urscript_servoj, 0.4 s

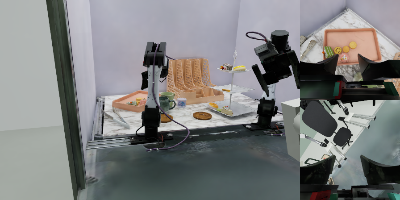R joints 140 61 62 -21 -5 27, -282 -91 297, -76 56 -34, 65 61 -45, 88. L joints -24 107 81 -23 -53 -49, 468 243 140, 66 59 -46, 69 -72 7, 68. Camera -875 492 478, 93 -19 -30, -20 -98 0
servoj([2.4451, 1.0691, 1.0815, -0.3605, -0.0842, 0.4626]) # right
rq_move(0) # right
servoj([-0.4112, 1.8740, 1.4141, -0.4092, -0.9282, -0.8490]) # left
rq_move(58) # left

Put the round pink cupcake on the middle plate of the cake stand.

servoj([-0.4066, 1.9128, 1.3383, -0.4150, -1.0072, -0.9216]) # left
rq_move(56) # left
